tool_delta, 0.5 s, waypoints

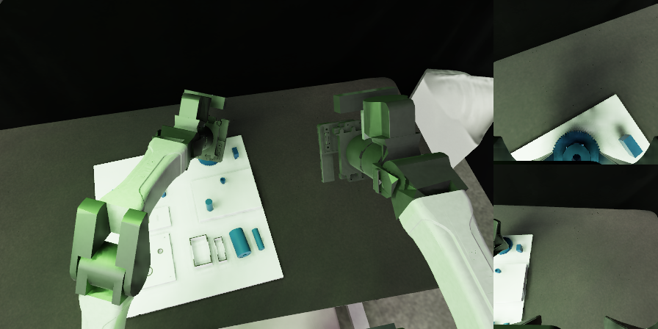R 179 606 361, -14 69 71, 98 0 19, 74. L -98 795 508, 16 76 62, 97 0 -25, 54. Camera 827, 0 86 51, 100 0 0

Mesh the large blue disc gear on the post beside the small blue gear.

R500500500500500500500 L501500499500500500499
